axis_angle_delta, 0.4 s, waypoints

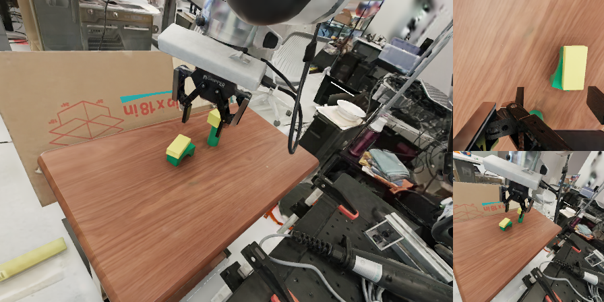R 581 74 101, -1 1 -100, 85 52 0, 69. Camera 325 339 358, 43 -65 -63, -64 -71 29

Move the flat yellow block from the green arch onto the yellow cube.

position: 1.6 0.2 -3.0; rotation: -0.72 -0.29 -0.63 1.5; gripper: 6.3
